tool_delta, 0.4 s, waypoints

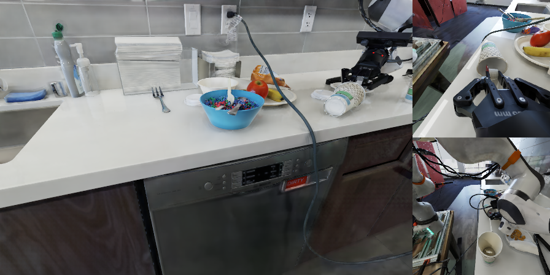R 484 200 647, -61 56 -56, -67 1 74, 27. Camera 248, 0 50 87, 100 0 0

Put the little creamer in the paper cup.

R507501535498497501482
